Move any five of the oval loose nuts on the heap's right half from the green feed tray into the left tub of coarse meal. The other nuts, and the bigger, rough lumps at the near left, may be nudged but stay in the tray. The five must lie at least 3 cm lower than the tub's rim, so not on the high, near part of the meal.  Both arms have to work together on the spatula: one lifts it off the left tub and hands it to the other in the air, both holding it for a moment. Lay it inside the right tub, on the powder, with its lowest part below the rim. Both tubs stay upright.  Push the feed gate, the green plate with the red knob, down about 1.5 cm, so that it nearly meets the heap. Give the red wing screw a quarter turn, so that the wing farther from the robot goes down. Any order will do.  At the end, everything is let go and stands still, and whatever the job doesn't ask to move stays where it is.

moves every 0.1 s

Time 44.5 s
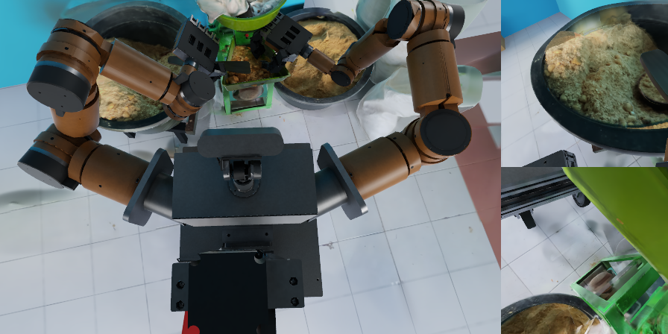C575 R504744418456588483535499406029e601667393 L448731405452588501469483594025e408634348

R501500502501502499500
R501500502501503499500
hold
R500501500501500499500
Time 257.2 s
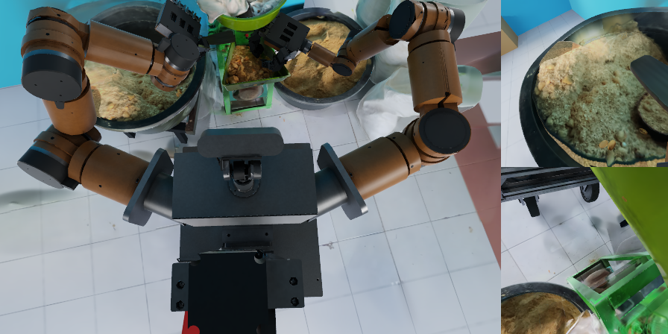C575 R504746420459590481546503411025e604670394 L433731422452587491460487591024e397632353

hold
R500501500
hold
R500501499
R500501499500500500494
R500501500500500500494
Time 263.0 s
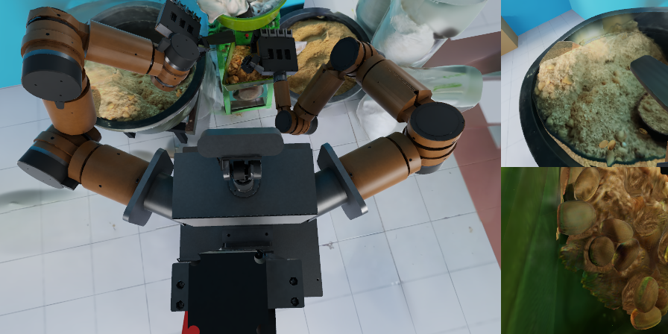C575 R498741420449583523454497411029e571695386 L433731422452587491460487591024e397632353

R498501501499507500500
R498500500499504500500e490497493
Re496495497
hold
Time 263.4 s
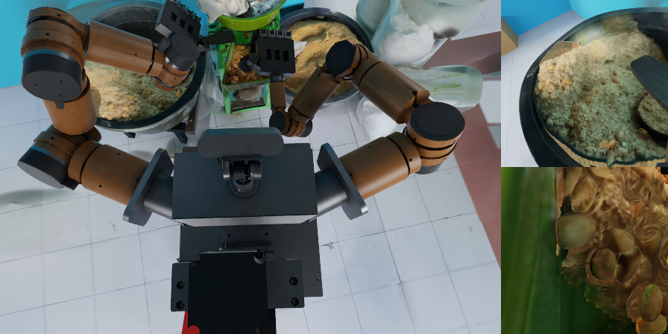C575 R497741421451583525449496414029e567695383 L433731422452587491460487591024e397632353

hold
hold
R501501499499500499500
R501501499499499498500
R501500499499498498500
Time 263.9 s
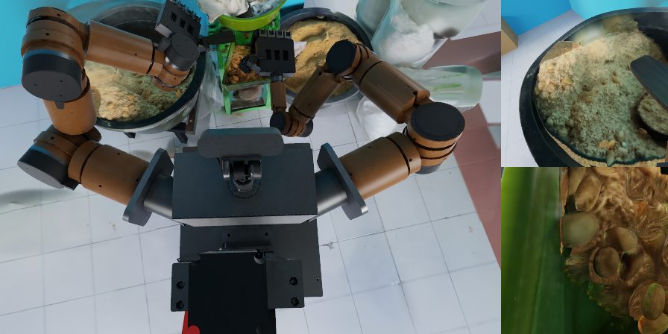C575 R497741420452585524450496414029e568695383 L433731422452587491460487591024e397632353

R501501499499498498500
R501500499
R501500499499499500500
R500501499
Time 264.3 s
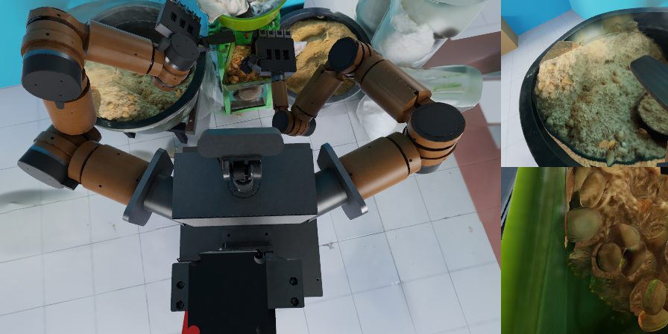C575 R498742420453586522452495413029e568693384 L433731422452587491460487591024e397632353

R500501499499500499500e498491498
R500502499498500499500e498490498
R499500498499499499500
hold
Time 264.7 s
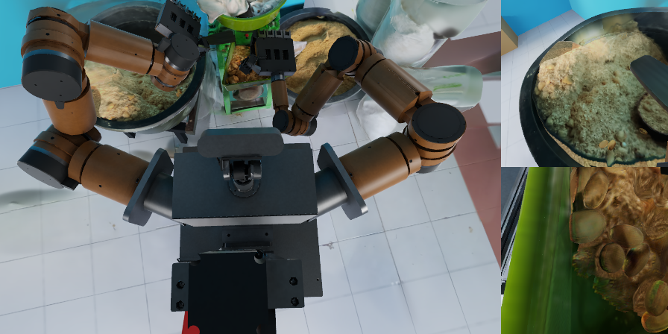C575 R498742419454587520452494412029e568691384 L433731422452587491460487591024e397632353

R500500499499500500500
R500500498
R500500498498499499500
Re500492499
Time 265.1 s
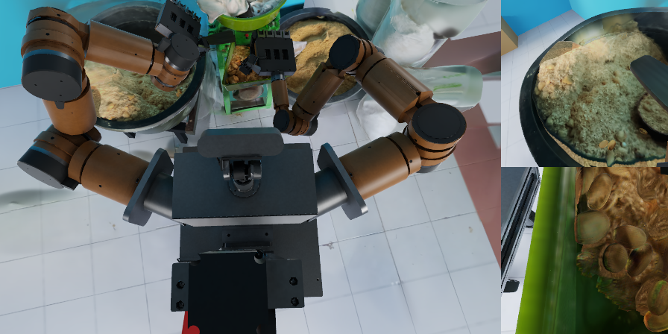C575 R497742418455588517453493412030e568690384 L433731422452587491460487591024e397632353

R500499499
R500499498
R500500499499500500500
R499500499
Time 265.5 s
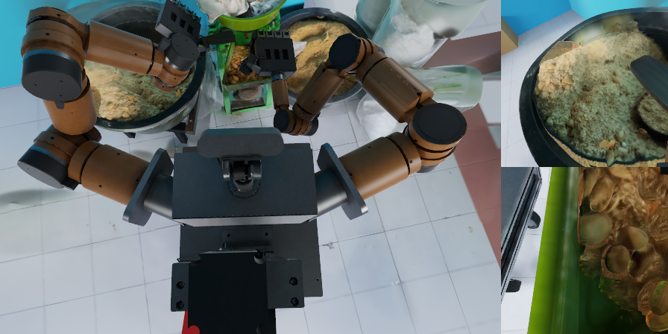C575 R497742417455588516453492412029e568688383 L433731422452587491460487591024e397632353

R499500498499500500500
Re498492498
R500499498499500499500e498490497
R500498498
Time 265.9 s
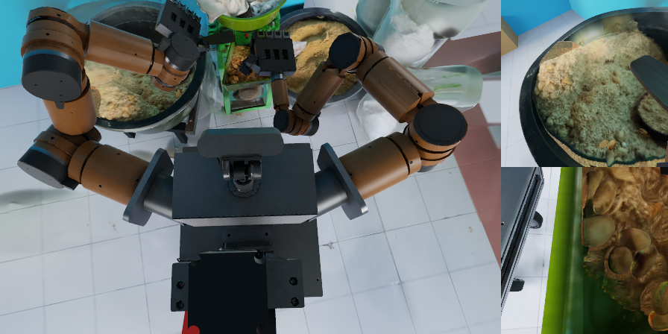C575 R498742417456588515453492412029e567686382 L433731422452587491460487591024e397632353

R499499499499499500500
R499499499
R500498499499500500500
hold
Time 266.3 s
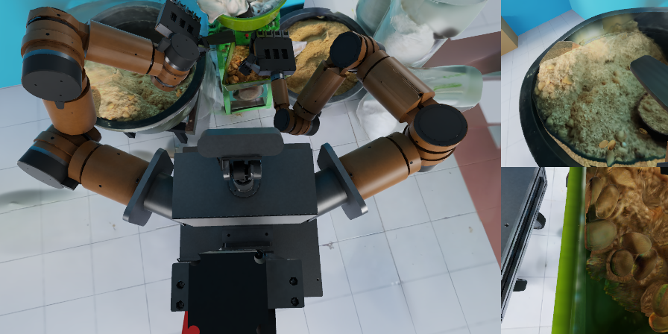C575 R497742416456589513454490412029e568685383 L433731422452587491460487591024e397632353

hold
Re498496498
Re498496498
hold
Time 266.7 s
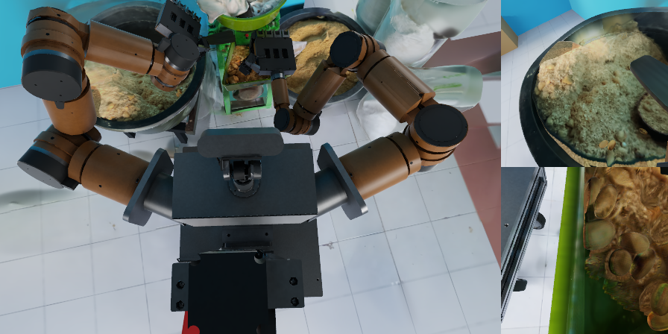C575 R497742416456589513453490412029e567684382 L433731422452587491460487591024e397632353

hold
hold
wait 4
R500500499
R499501498500500499500
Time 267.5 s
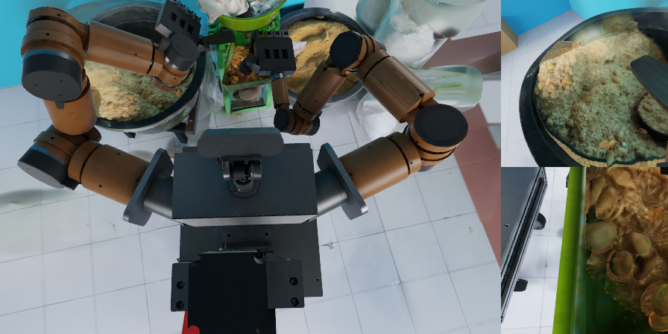C575 R497742416456589513453490412029e567684382 L433731422452587491460487591024e397632353

hold
R499500498
R499500498500500499500
R500500498
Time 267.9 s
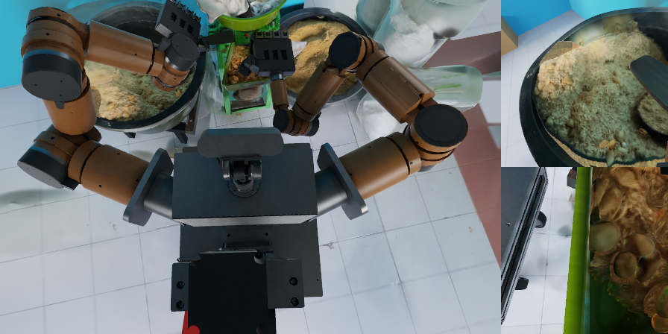C575 R497742415457590513453491412029e566683381 L433731422452587491460487591024e397632353

R500499498500500499500
R499499498e497493496
Re497493496
R499499499500500499500
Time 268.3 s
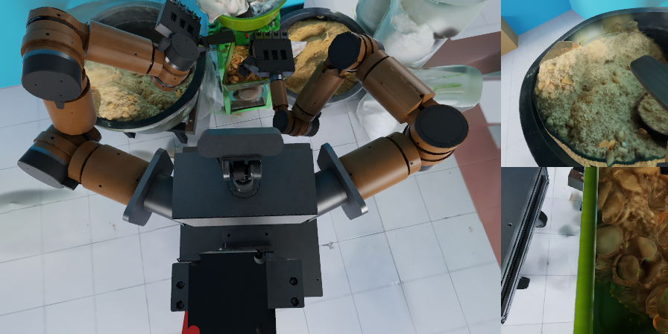C575 R497742414458590513453491412029e566682380 L433731422452587491460487591024e397632353

R499499498
hold
hold
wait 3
R500500500500500499500
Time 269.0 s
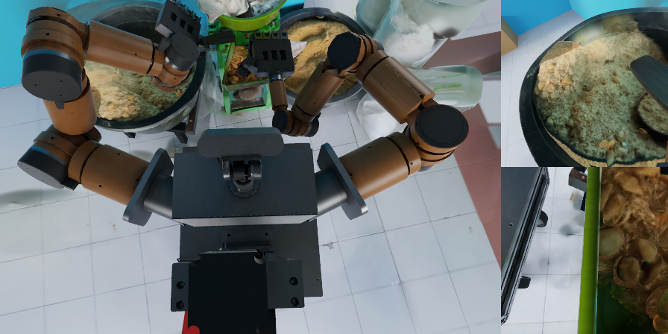C575 R496742414459590513453492412029e565681380 L433731422452587491460487591024e397632353

R500499499
R499498499
R499499499500499499500
R500498499
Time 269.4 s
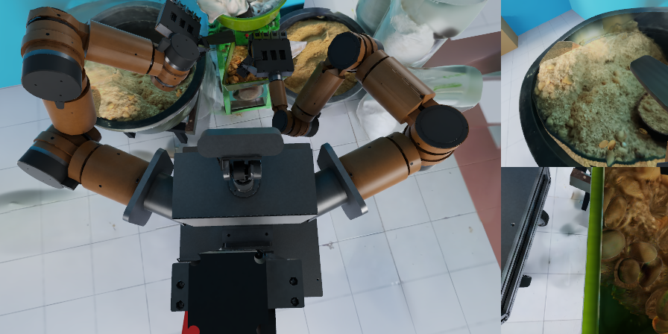C575 R496741413460591513454492412029e565681379 L433731422452587491460487591024e397632353

R500498499500500498500
R500499499
R499498498
hold
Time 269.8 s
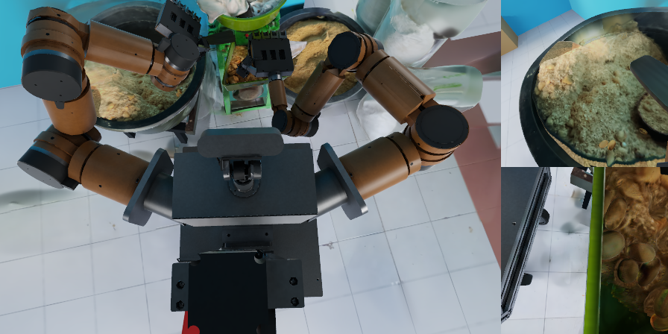C575 R496740413461591513453493412029e565680379 L433731422452587491460487591024e397632353

hold
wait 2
R500500501501500500500
R500500502502500501500
R501499502502500502500
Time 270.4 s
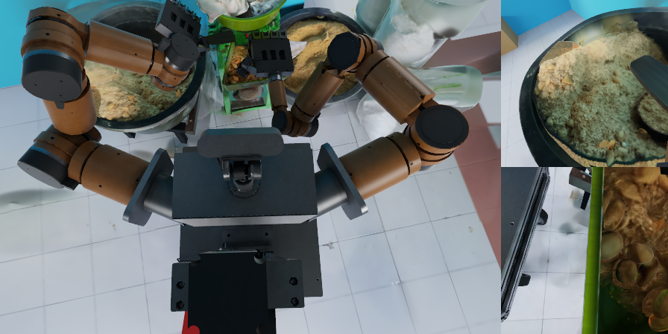C575 R496740413460591514454494412029e565680379 L433731422452587491460487591024e397632353

R501499502
R500500503502500501500
R500499503502500502500
R500500502501500502500
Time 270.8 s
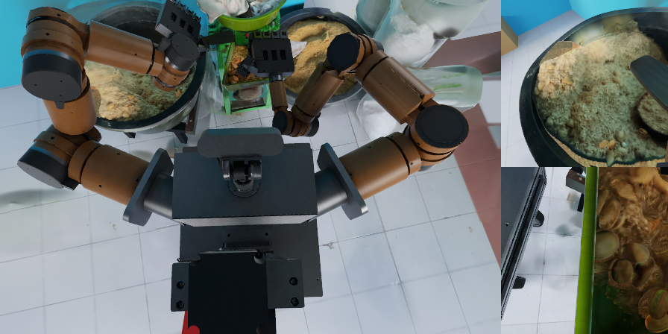C575 R496740414458589516454494412029e565681379 L433731422452587491460487591024e397632353

R500500502502500501500
R501501502
R501501502501499501500
R500500503
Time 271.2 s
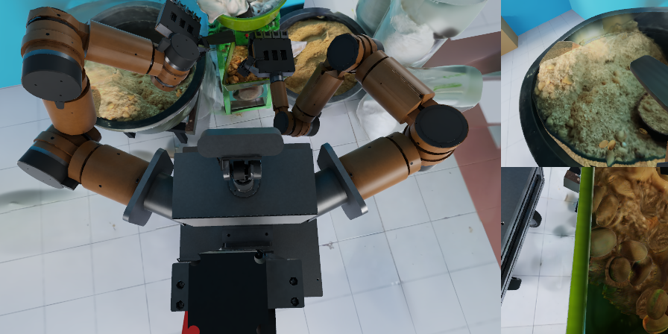C575 R496740415456588517455495411029e565682380 L433731422452587491460487591024e397632353

R501501503501500501500e497498497
R501501502502500501500e497499497
R500500502
R500501502
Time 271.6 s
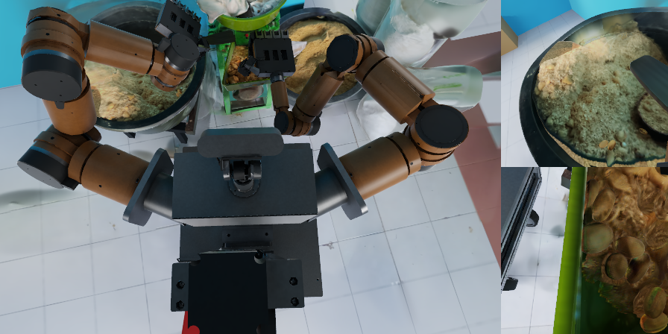C575 R496740416455588519455496411029e564682379 L433731422452587491460487591024e397632353

R500502502
R500502502
R500501502
R500501502
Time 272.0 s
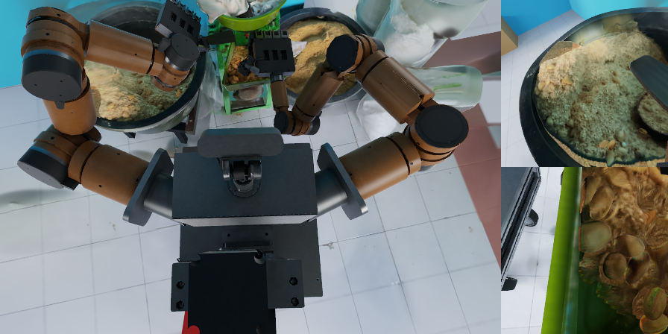C575 R496741417455588519455496411029e564682379 L433731422452587491460487591024e397632353

R500502502
R501502502500499500500
hold
R500501501499500499500
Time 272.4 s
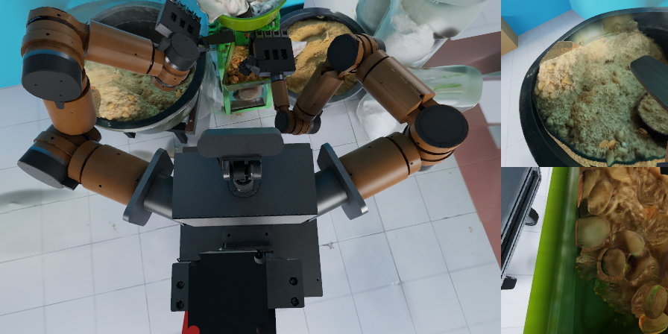C575 R496742417456588518455496411029e565682380 L433731422452587491460487591024e397632353

R500502500
R500502501498500499500
R500502501
R500501501499500499500
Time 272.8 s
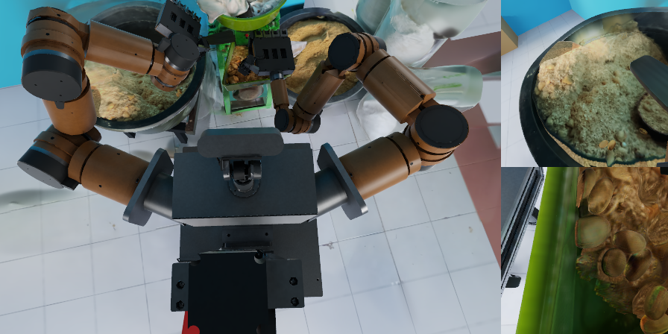C575 R496742417457589516455494411029e566681380 L433731422452587491460487591024e397632353

R500501499498500498500
R500501498498500499500
R499501499498500499500
hold
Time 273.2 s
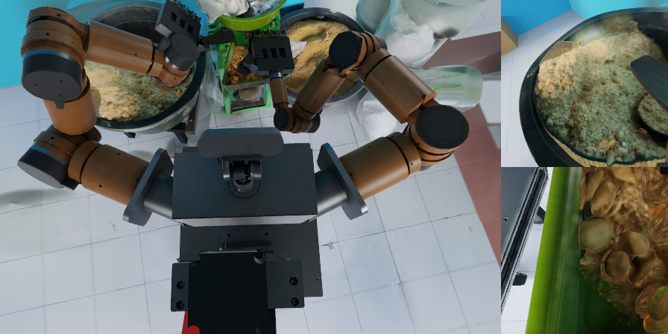C575 R496743417459590513455493411029e566680380 L433731422452587491460487591024e397632353

R500500499499500500500
R500500498498500499500
R500500498
hold
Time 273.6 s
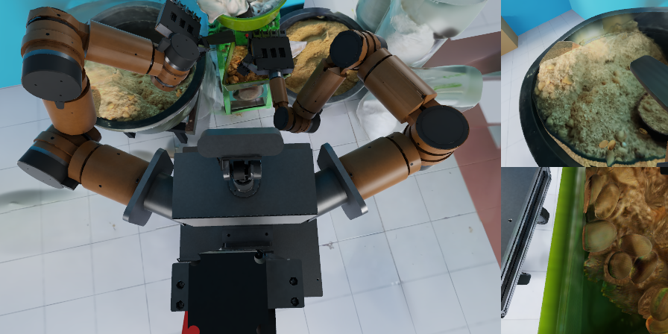C575 R496743416460591511455491411029e566679380 L433731422452587491460487591024e397632353

R500500499
R500500498499500500500
R499500498
R499499499
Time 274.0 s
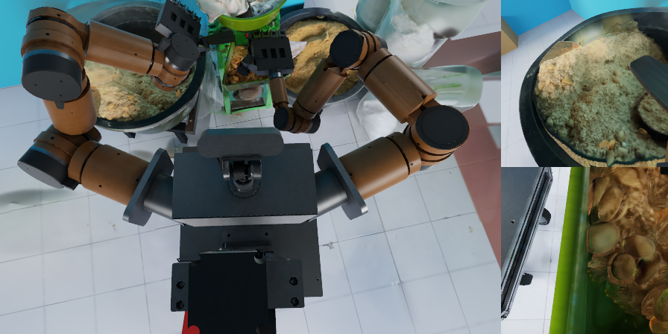C575 R496743415460591510455490411029e566679380 L433731422452587491460487591024e397632353

hold
Re501505502
Re501505502
hold
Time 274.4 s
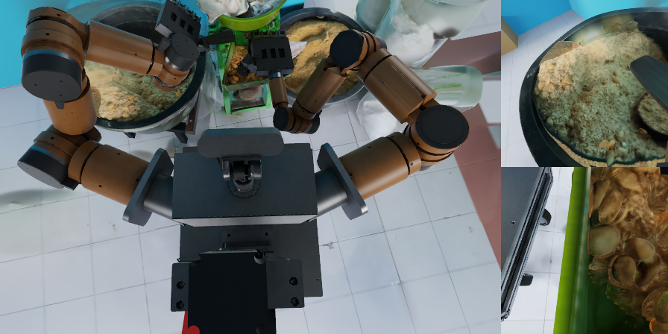C575 R496743415460591510455490411029e566680380 L433731422452587491460487591024e397632353

hold
hold
hold
hold
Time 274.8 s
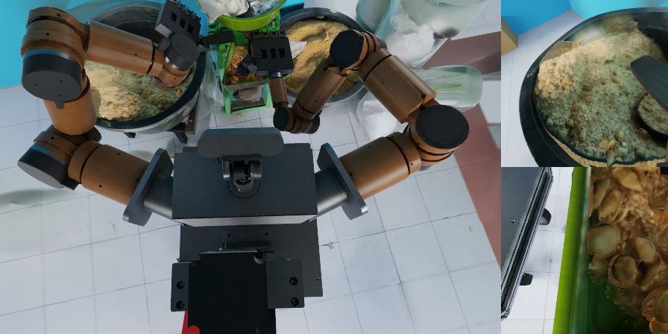C575 R496743415460591510455490411029e566680380 L433731422452587491460487591024e397632353

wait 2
R500500499
R500500498
R500500498
R500500497
R500500497
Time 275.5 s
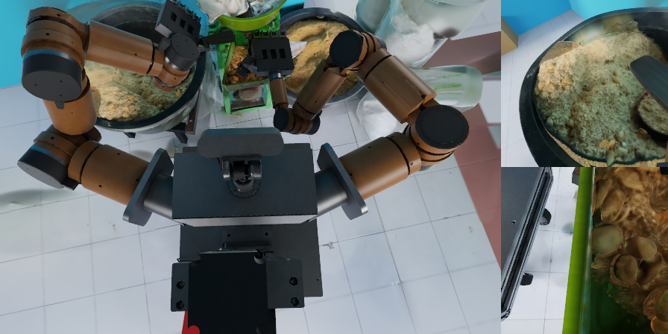C575 R496743414460591510455491411030e566680380 L433731422452587491460487591024e397632353

R500500498
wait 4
R499499499
R499498498
R500498498
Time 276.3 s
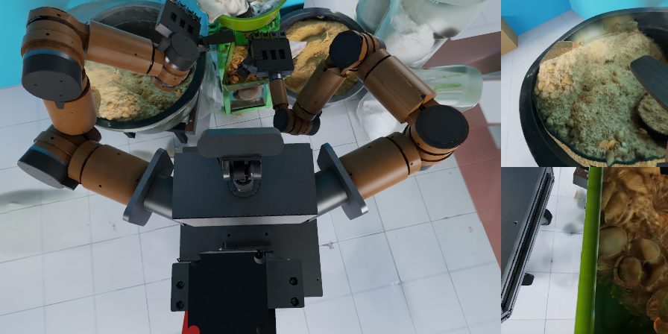C575 R496742414460591510455490411030e566680380 L433731422452587491460487591024e397632353

R500497498
R500497498
R499498499
R499499499
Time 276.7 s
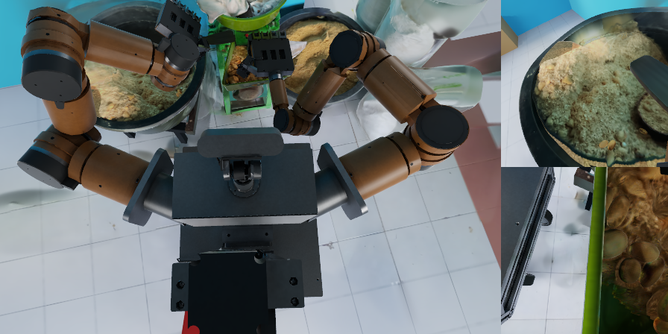C575 R496742413460591510455490411030e566679380 L433731422452587491460487591024e397632353

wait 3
R500498500
R500498499
R500498499
R500497499
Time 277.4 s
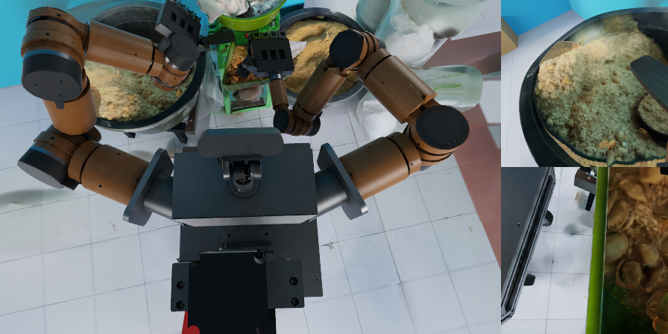C575 R496741412460591510455490411030e566679380 L433731422452587491460487591024e397632353

R500497499
R500498499
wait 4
R500500499
R500501498
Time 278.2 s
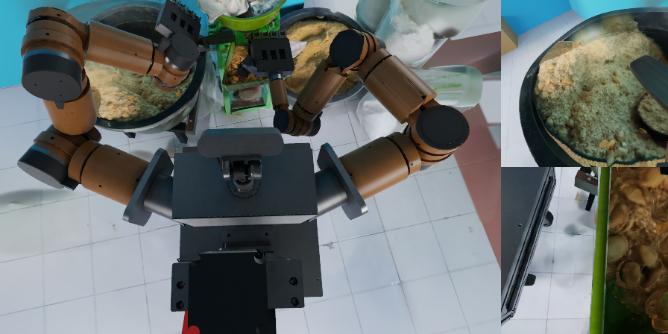C575 R496740412460591510455490411029e566678379 L433731422452587491460487591024e397632353

R500501498
R499500498
R499499498
R500499498
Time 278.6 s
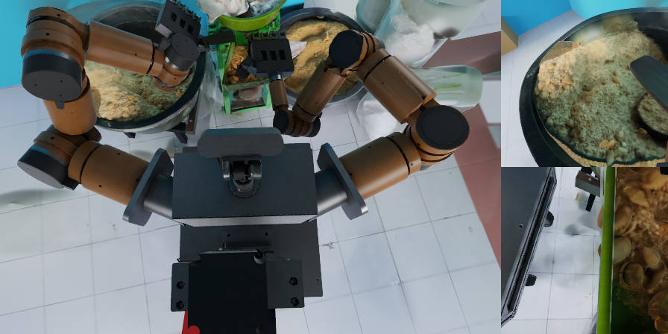C575 R496740411460591510455490411030e565678379 L433731422452587491460487591024e397632353

hold
R499499498
R499499497
R500499498
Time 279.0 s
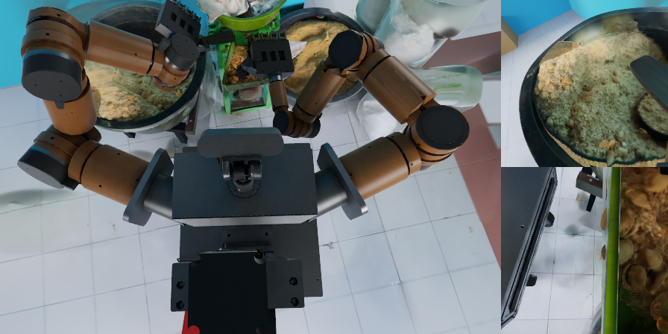C575 R495739410460591510455490411030e565678379 L433731422452587491460487591024e397632353

R500500498
hold
Re498496497
Re498496497
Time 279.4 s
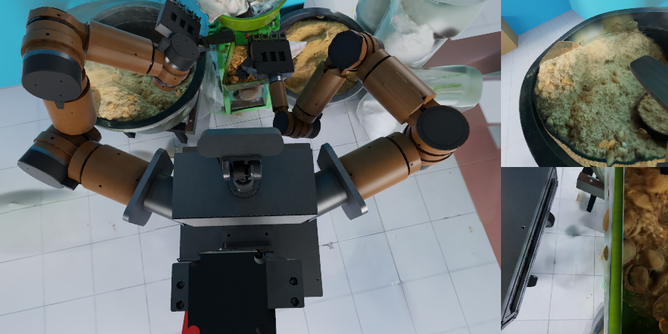C575 R495739410460591510455490411030e565678378 L433731422452587491460487591024e397632353

hold
hold
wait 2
R499500499499501500500
R499500498498502500500
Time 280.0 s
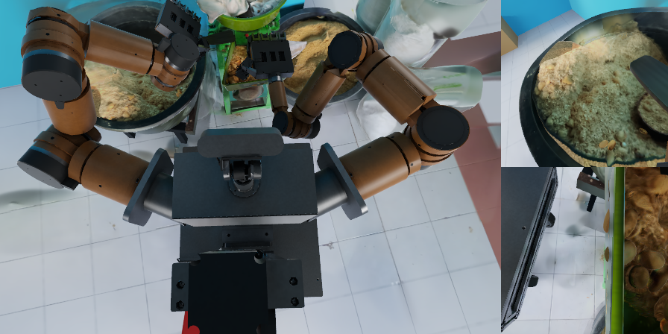C575 R495739410461591510454490412030e564677378 L433731422452587491460487591024e397632353

hold
R499499499498501500500
R499500498497501499500
R500500499
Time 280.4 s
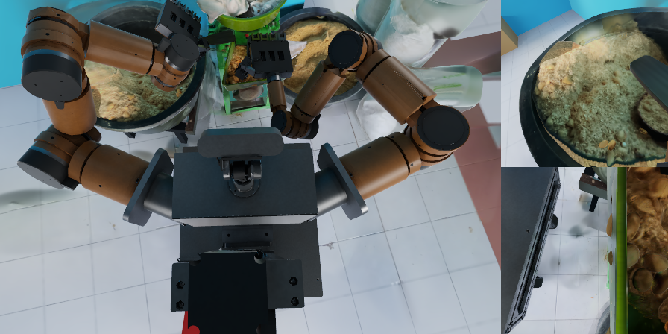C575 R495739409461592508453487413030e564677378 L433731422452587491460487591024e397632353

R500499499499501500500
R499500498498502499500
hold
R499500498498501500500
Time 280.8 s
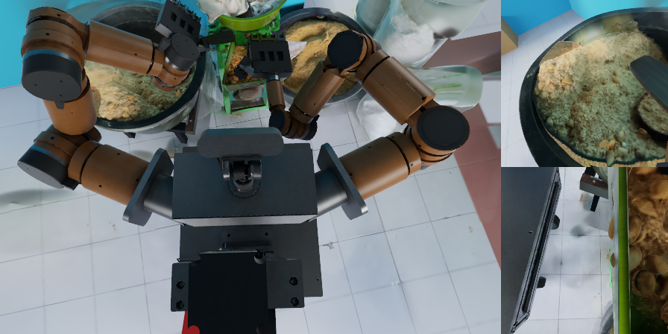C575 R495739409462592507452486414030e564676377 L433731422452587491460487591024e397632353

R500500498
hold
Re498495497
Re498495497
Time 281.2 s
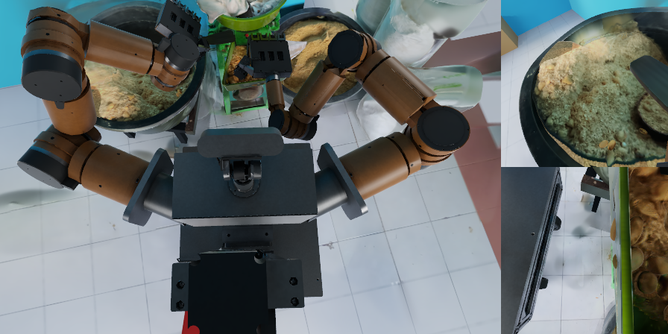C575 R495739408462592505451485414029e563675377 L433731422452587491460487591024e397632353

hold
hold
hold
hold
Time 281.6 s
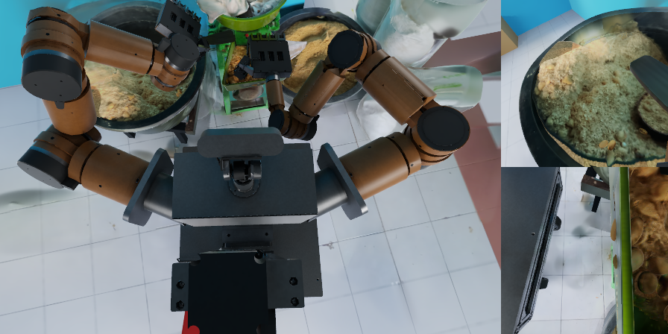C575 R495739408462593505451485414029e563675376 L433731422452587491460487591024e397632353

R499500499497501499500
R499500498496502498500
R499500498497501498500
R499500498497501498500
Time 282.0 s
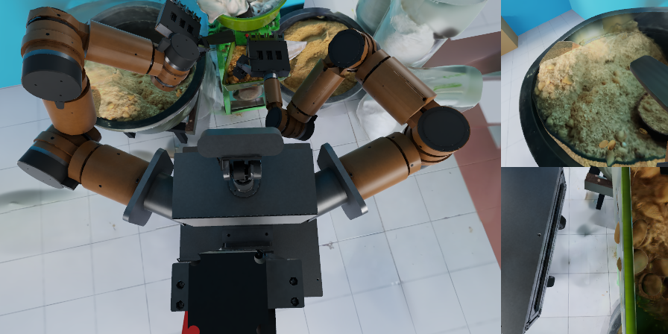C575 R495740407466594501449483416029e563674376 L433731422452587491460487591024e397632353

R499500499497502499500
R499500498497501499500
hold
hold
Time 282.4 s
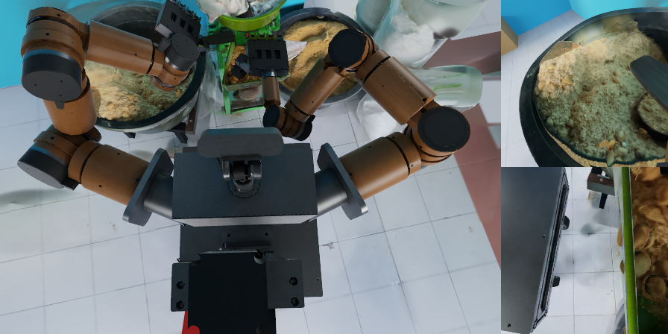C575 R494740407467594499448481417029e563673376 L433731422452587491460487591024e397632353

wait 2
R500499501503500499500
R500498502507499497500
R501499505508499497500
R502500507507499498500
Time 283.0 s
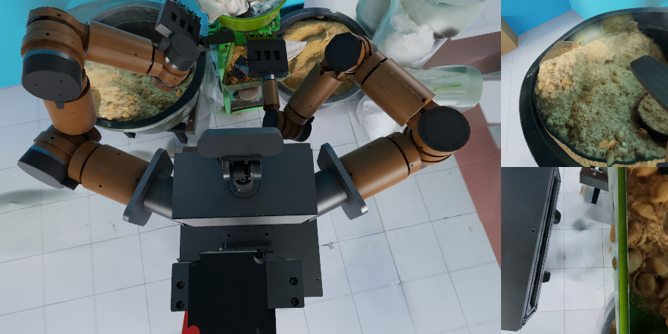C575 R495739408470595508448490415029e561674374 L433731422452587491460487591024e397632353

R501500507506499498500
R501501506505500499500
R501502505504500499500
R501502505503499499500
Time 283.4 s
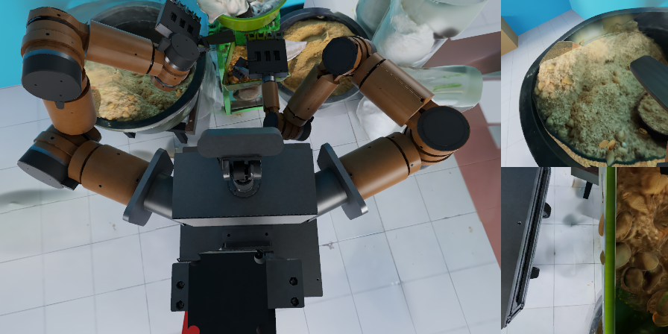C575 R495739411471595515449498414029e560676373 L433731422452587491460487591024e397632353

R501501505502500500500
R502501505502500500500
R501500503
R501501502
